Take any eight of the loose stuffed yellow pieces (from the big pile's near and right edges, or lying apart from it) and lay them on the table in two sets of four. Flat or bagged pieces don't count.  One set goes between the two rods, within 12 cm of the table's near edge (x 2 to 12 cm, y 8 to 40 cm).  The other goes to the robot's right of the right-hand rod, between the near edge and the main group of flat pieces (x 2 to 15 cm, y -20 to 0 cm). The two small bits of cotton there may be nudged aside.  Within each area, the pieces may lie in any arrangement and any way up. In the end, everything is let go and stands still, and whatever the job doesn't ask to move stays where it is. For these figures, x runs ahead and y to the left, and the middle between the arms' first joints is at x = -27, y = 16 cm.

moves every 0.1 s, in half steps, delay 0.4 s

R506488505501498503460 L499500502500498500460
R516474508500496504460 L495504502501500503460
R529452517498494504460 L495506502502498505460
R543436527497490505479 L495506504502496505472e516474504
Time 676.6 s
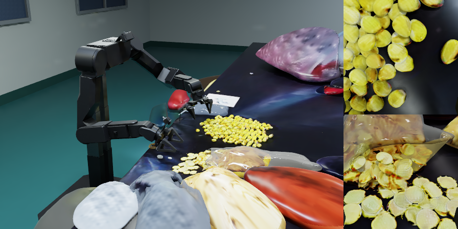C520 R510675631589536471468501405100e393674660 L543678736527595486413518454099e497634815

R548438534496488507495 L495508504501494507488e521468504
R548444538496488507500 L500506513508496506500
R548458543499488511500 L498510512505494507500
R549462548502486510500 L495512509503494508500
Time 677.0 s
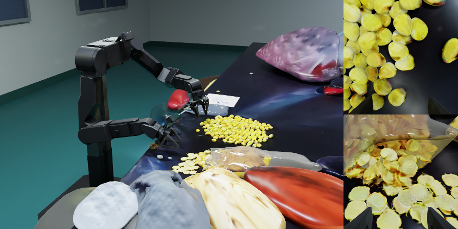C520 R512674633586544474471500404047e397674659 L543678736526596486414517452044e498633815

R553470554502486510500 L494512508503492511500e518474500
R552480556500486513500 L495510506504492509500e523468499
R551496558500484518500 L502506514508494506500
R552502556502484517500 L499508515504492509500
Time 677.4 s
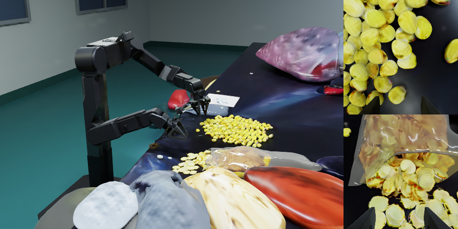C520 R520666639583553480479496402044e409674655 L543678737524596489416515449036e500630815

R550506555504484518500 L498512512504492509500
R548510559503484520500e566480489 L497510510504490509500e519472498
R549512562503484520500e565476488 L497508505503490511500e522464496
R547516558501482521500 L502504514508496506500
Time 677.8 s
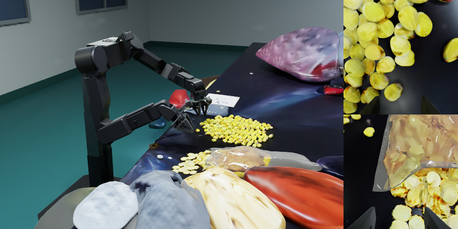C520 R528663649578562488490494401044e421672654 L543679738519598491418511444036e503626815

R543522552503484520500 L501508516504492509500
R545524561503484520500 L496512516504490509500
R543526565503484520500 L498510512504490509500e517470498
R541528564503484520500e559468495 L495508509504492509500e521462495
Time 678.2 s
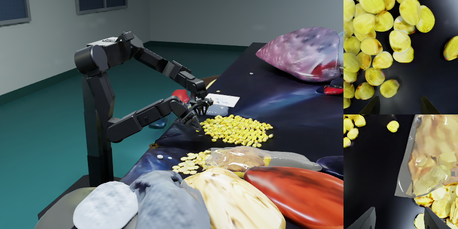C520 R536665658569572496501493400044e433668653 L542679738514599494421507439036e506622814

R538532560503484520500e556466488 L504504518509496505500
R537534551499484520500 L500508518505492507500
R532538539500490518500 L496512516504492509500
R528534546502490514500 L496512512503494508500e513472497
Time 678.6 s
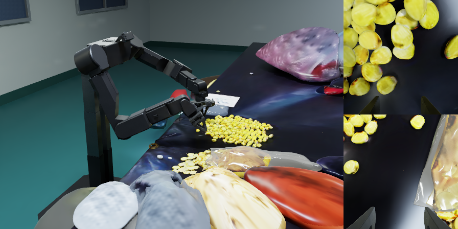C520 R543669668559581503512495401044e443664653 L542680739508600496425503434036e507620813

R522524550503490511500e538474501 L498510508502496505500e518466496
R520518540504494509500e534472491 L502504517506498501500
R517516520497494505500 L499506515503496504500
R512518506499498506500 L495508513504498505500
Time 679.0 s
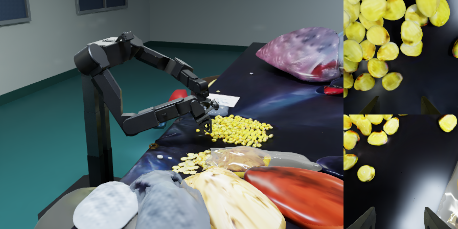C520 R549675675549587507520496402044e452658652 L542681741504600497428501430036e509617812

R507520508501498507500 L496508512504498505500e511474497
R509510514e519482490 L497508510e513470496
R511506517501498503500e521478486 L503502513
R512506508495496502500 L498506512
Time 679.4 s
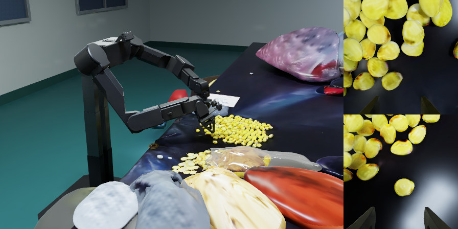C520 R552678682544589510525499403044e458655652 L542681741504600498429501429036e512613812

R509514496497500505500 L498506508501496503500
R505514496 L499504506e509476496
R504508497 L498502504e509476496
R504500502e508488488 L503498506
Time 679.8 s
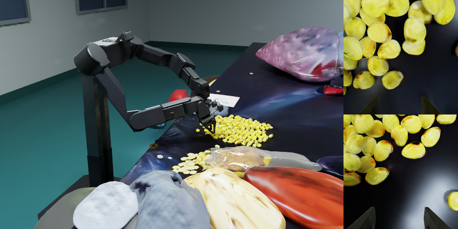C520 R553680686542590512528500404044e460652652 L542681742502600500430501429036e513610811

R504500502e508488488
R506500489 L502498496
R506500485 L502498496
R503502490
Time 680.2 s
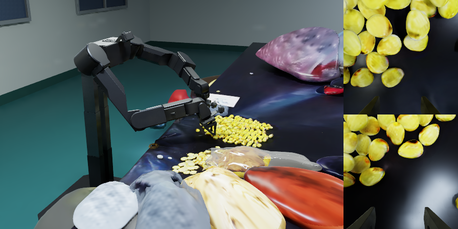C520 R553682686540591512527500404044e461651651 L541682743500600500430500428036e514608811

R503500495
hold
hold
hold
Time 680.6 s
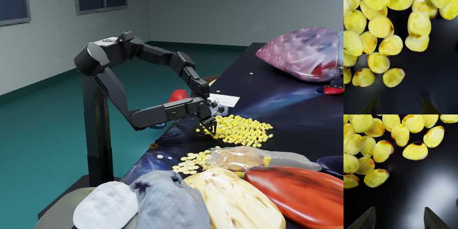C520 R554682686540591512528500404044e462650650 L542682743501600500431501428036e514608811

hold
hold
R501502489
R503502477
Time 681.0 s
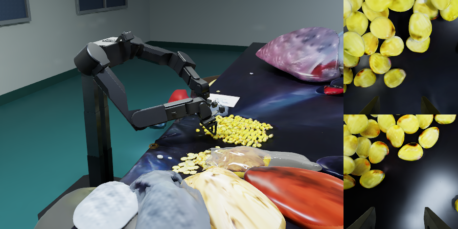C520 R554682685540591511527500404044e462650650 L542682743501600500431501428036e514607811

R507500456
R512500446
R512498446e505476460
R511498449e504478462
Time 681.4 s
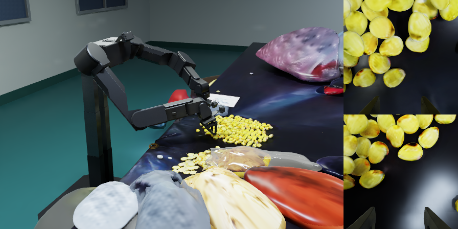C520 R554682684540591512528500404044e462650649 L542682743501600500431501428036e514607811

R510500455
R504504475
R502504488
R504500484
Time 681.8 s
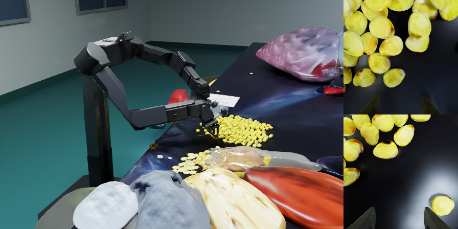C520 R556682675540591512527501404044e463647644 L542682743501600500431501428036e514607810

R506498480
R504498488
R504500488
R502500488
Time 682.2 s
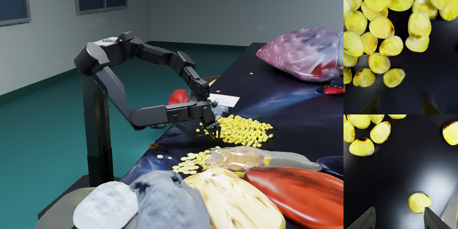C520 R557682670540591511528500404044e463645640 L542682743501600500431501428036e514607810

R502500483
R501498489
R502498496e502492492
R502498501e503494495
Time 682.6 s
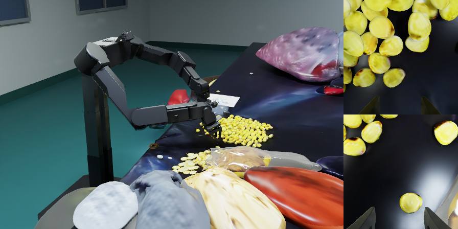C520 R558682668540591511528499404044e463644639 L542682743501600500431501428036e514607810

R502496496
hold
hold
hold
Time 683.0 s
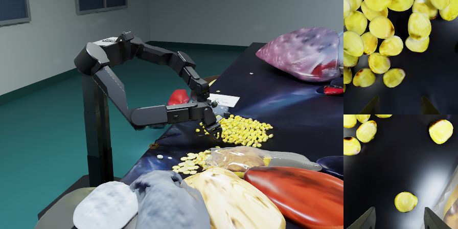C520 R558682666540591512527501404044e463643637 L542682743501600500431501428036e514607810

R499506502 L499506502500496500500
R496512503 L499512502500492500500
R495514502 L497512501499494502500
R496516500500498500500 L496516500501494503500
R494522499 L496520503501490503500e505498491
R490522497 L496520498499492502500e507496490
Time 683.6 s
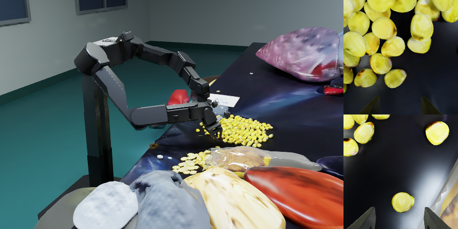C520 R559682665541591512527500404044e463642637 L543682743502600500432501426036e514607810

R490524497 L498516499
R492526498 L503512495
R493522496 L501512494
R492524498 L498518495
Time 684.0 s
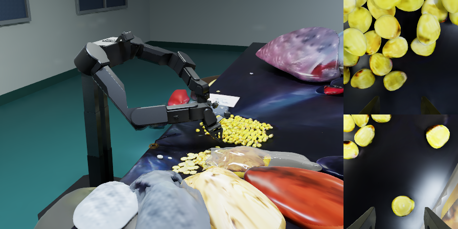C520 R559683666542590512528500404044e463643637 L542685744501600499437500422036e514607810

R493526501 L498520495
R493524501 L496520495
R492524503 L492522498
R494522503 L492522498e504504488
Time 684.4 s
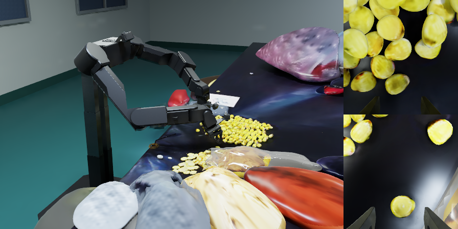C520 R559685665542590513528501404044e463643637 L543686744502600499438501422036e514607810

R493524505 L493524496e505504487
R493526505 L495522497
R494526508 L504516493
R494526508 L500518496
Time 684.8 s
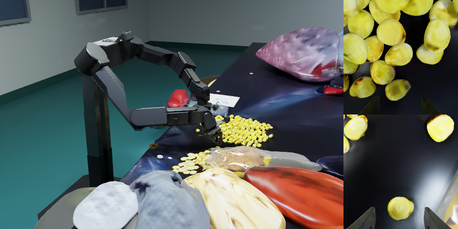C520 R559687665542590512527500404044e463643637 L543688744502600499438500422036e515608809

R493526510 L497520496
R493526510 L495522497
R494524512 L493526496
R495524513 L493526496
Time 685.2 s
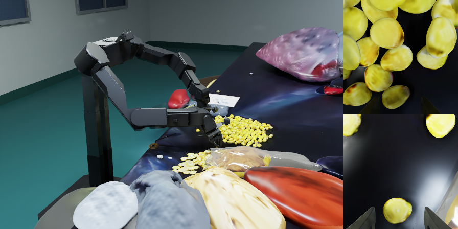C520 R559690664542590512527500404044e463643637 L543691744502600499438501422036e515608808

R496524516 L493526496
R495524518 L493524496
R494526520 L494524499
R500500500500500500500 L500500500500500500500
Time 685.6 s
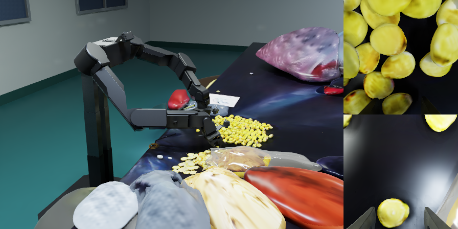C520 R559693663542590511527500404044e463644637 L543693744502600499438501422036e515609807

R500500500 L500500500
hold
R500502504
R499504506 L498506499
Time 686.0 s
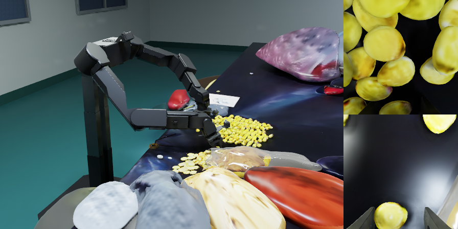C520 R559694663543589512527500404044e463643637 L543695744502600499438500422036e515611806

R497504505 L498510499
R498504504 L500514500
L500516500
R500500500 L500500500
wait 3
R499498506 L497500501
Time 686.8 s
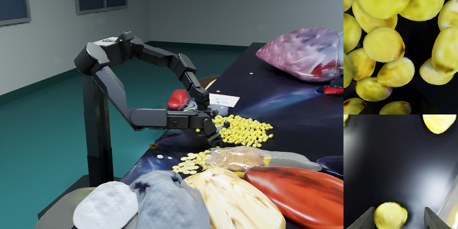C520 R559694663543590512527499404044e463643637 L543695743502600499438500422036e515611806

R497496510 L494498503
R497496514 L495498506
R498496517 L493500505
R499500515 L495504506
R499504515 L495506509
R499504515 L495506509
R497502514 L495506509
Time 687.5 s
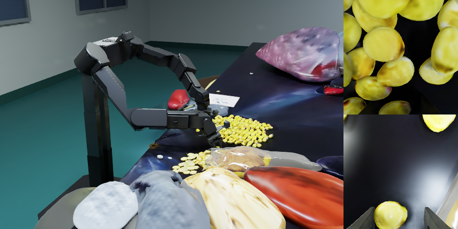C520 R559694662542590511527499404044e463643637 L543695743502600499438500422036e515611806

R497502514503498499495 L495504509500500500495
R496502516503498499495 L495504509500500500495
R497502514503498499492 L494506511500500500492
R498502512503498499492 L496506512502500501492
R497502510503500499492 L497504510502500501492
R498502508503500499492 L497504505500500500492
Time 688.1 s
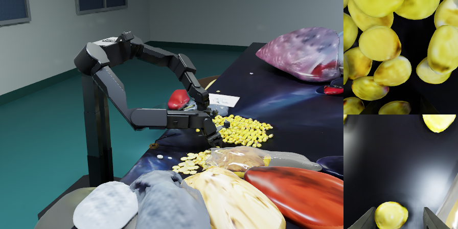C520 R559694663542590511527499404041e463643638 L543695743502600499437500422034e515611807

R496502507501500498492 L498504504500500500492
R496502507500500500492 L496504503502500501492
R497502505500500500492 L496504503502500501495
R498502504501500498492 L497504501502500501495
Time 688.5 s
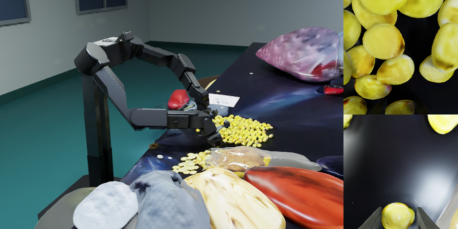C520 R559694664542590511527499404029e463644638 L543695744502600498438500422022e515611807

R498502504501500498495 L497504501500500500506
R496502503500500500495 L497504501
R495492504502500501506 L497492501
R498480504 L496480503
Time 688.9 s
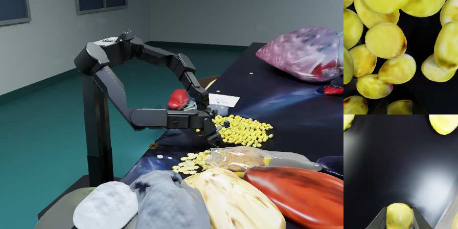C520 R559694664543590511527499404022e463644638 L543695744503600498438500422020e515611807

R498464504 L498464499
R504450502 L506450497
R510454503501498494500 L512458490
R509470496501500494500 L514470489
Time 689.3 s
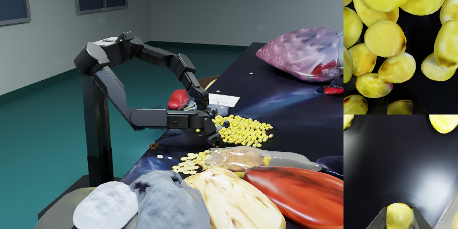C520 R559694664542590511527499404022e463644638 L542695744502600499438500422020e514610808

R506480492 L512482490
R507480490 L511484492
R507482490 L511484492
R507482490 L511484492
